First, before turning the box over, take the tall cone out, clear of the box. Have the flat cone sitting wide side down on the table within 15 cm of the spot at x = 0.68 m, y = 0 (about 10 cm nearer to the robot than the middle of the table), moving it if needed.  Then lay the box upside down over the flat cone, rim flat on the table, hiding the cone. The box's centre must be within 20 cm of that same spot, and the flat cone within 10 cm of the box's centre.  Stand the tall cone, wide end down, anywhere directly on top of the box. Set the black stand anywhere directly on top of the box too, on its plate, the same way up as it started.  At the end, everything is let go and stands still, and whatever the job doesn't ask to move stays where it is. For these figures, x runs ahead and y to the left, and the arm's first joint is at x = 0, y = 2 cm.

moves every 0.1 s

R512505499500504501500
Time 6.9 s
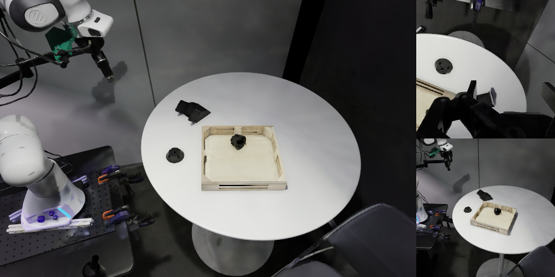C549 R418633433507599515448491585084e322584347

R524509497501508503500
R537514495501512504500
R547517494501514505500
R551519494501515505500
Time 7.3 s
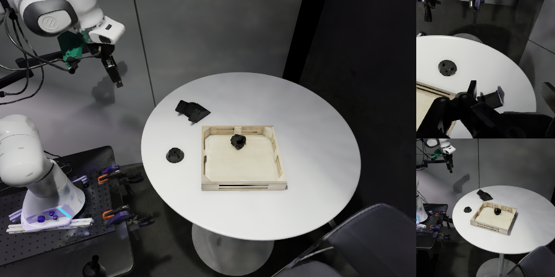C549 R426637431505599516457488589084e325581350

R552518495501515506500
R552516496501516506500
R552514497501516506500
R541508499501512504500
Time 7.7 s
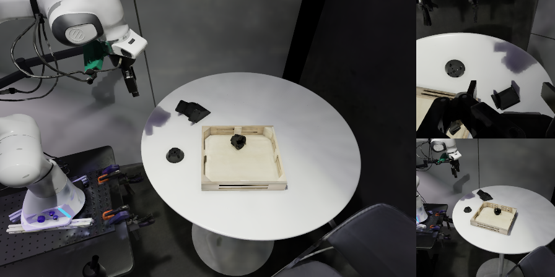C549 R440644429502599516471485595084e334576357

R540508500501512504500
R542509500501513504500
R547511498501515505500
R539508499501512504500
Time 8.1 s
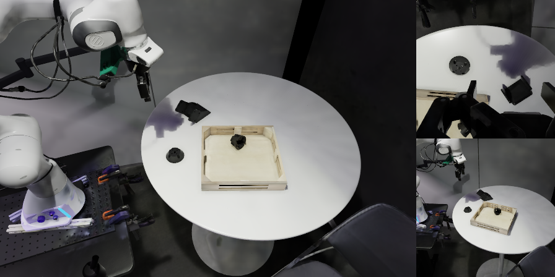C549 R449647428501599516482484597084e341573362

R541510499501512505500
R543511499501513505500
R548512499501514505500
R540509500501511504500
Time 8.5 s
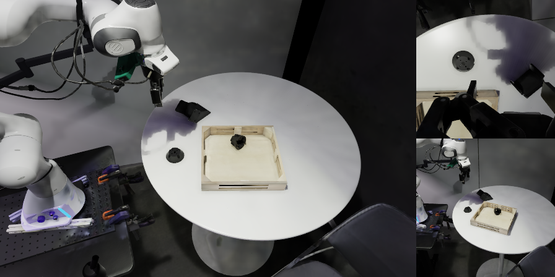C549 R461652426498599517495483599084e353570367

R541511500501512505500
R543512500501513505500
R548513499501515505500
R540510500501512504500
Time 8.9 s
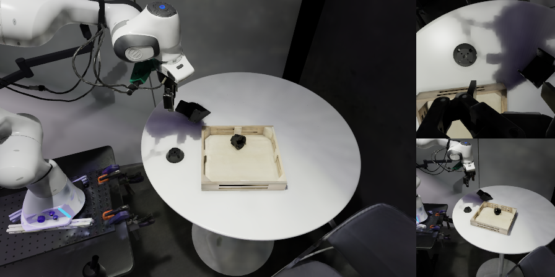C549 R471657425496599517508484598084e364570370

R542511500501512505495
R544512500501513505495
R549514499501515506495
R540511500501512505500
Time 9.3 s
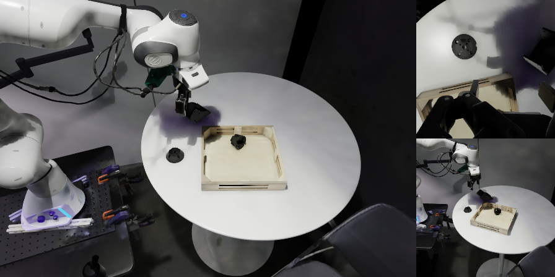C549 R481660424494598517518485597079e373570373

R542513500501512505500
R543513500501513506500
R547514500501515506500
R538511500501512506500
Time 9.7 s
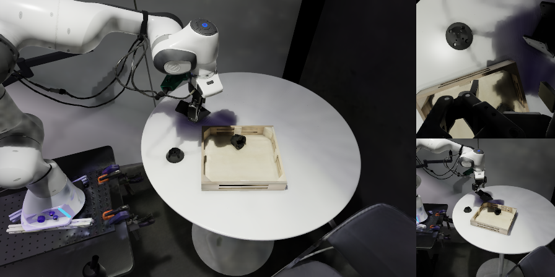C549 R492665423492598517531486594079e385573376

R539513499501512506500
R540514499500513507500
R543515498500514508500
R535511499500511507500
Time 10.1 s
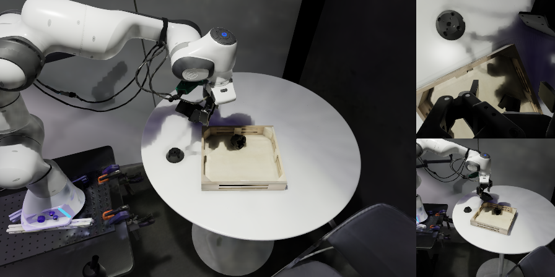C549 R504671421491598518543488589079e397578379

R537513499500512508500
R539514499500513508500
R543516499500514508500
R536513499501511507500
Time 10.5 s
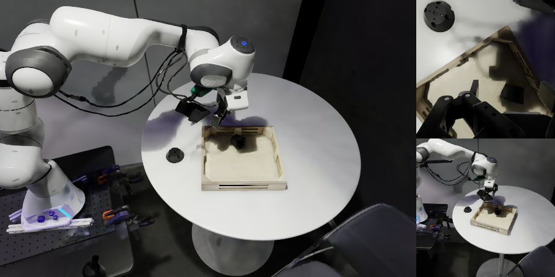C549 R515676420488598518554491584079e408584381

R537516500500512507500
R537517500500512507500
R537516500500513507500
R531513501500510507500
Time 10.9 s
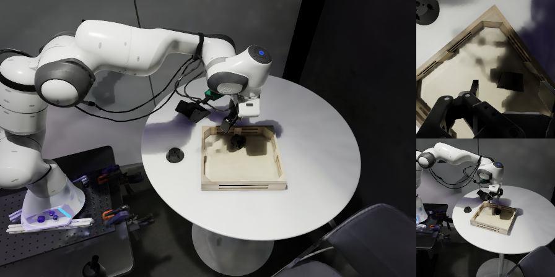C549 R524681420486597519564495577079e418593382

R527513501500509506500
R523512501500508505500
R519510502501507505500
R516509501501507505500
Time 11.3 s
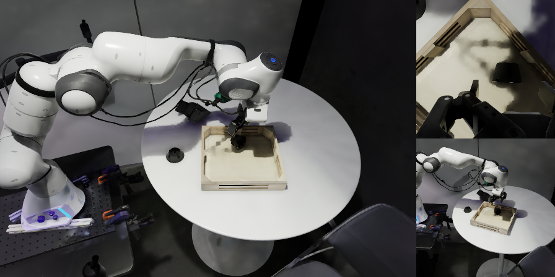C549 R530686420484597519569497572079e425600383

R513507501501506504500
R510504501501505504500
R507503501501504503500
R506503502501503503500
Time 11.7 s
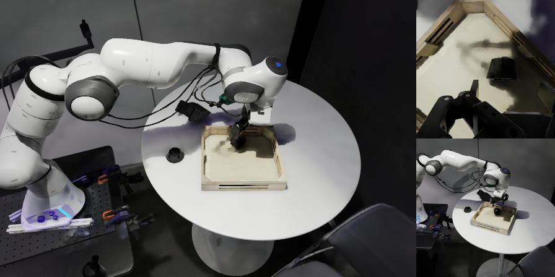C549 R533688420483597519572498570079e428604384

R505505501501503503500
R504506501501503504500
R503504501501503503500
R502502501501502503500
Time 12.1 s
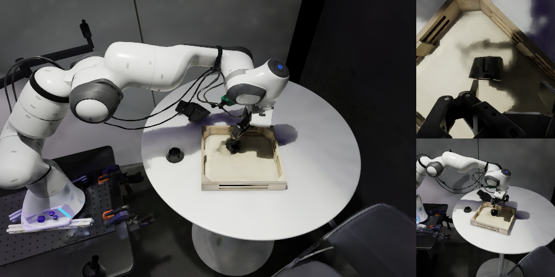C549 R534690420483597519573499569079e430606384

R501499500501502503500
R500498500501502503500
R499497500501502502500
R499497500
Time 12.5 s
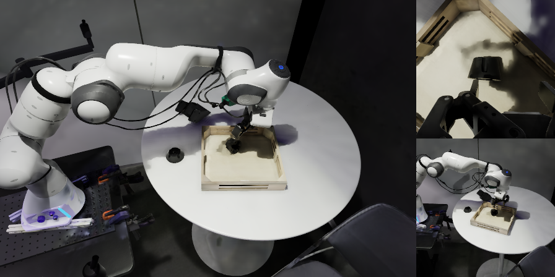C549 R535690420482596520573500568079e430607384

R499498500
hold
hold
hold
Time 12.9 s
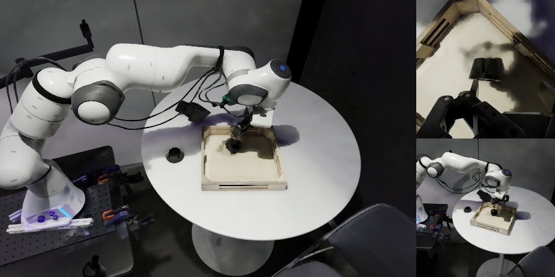C549 R534690420481596520574500567079e430608384

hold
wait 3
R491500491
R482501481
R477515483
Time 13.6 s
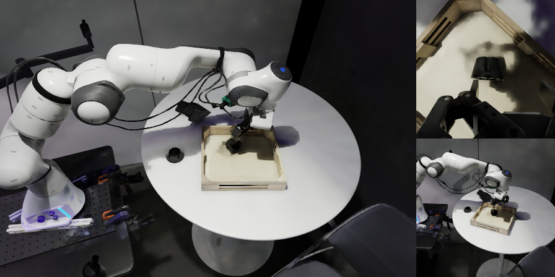C549 R534691418480596520574501567079e430607384

R474527487
R477524493
R479530500
R481533505501498498500
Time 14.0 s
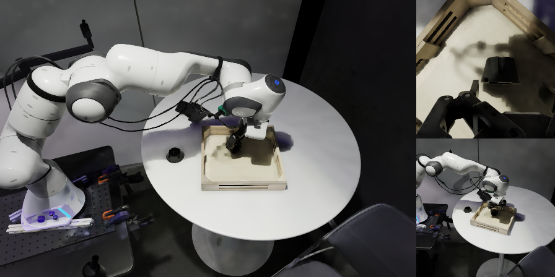C549 R530698416479596520575502566079e429605383

R483531507501497498500
R484528508501497498500
R488518505501497497460
R492509503501498497460
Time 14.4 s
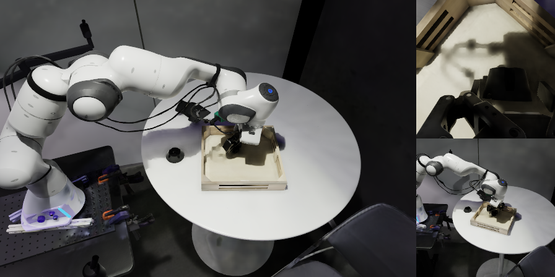C549 R526708417479596520575503566072e429605384

R495503502501498497460
R496500501501498497460
R496499501501498497460
R496499501501498497460
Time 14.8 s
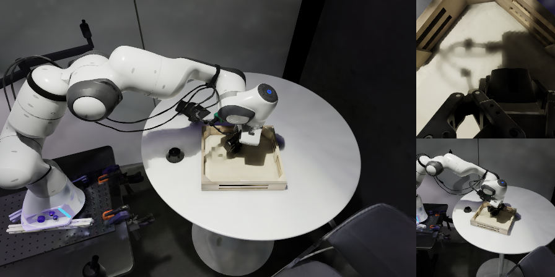C549 R527708418480596520575502566061e428605384

R494499501501498498460
R492500501
R492500500
R495500499
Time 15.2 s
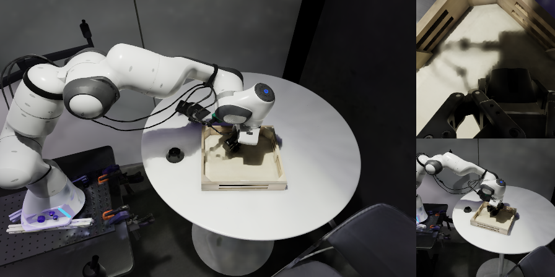C549 R526708418481596521574500567061e427603384

R497500499
R500488500
R501476500
R502463500
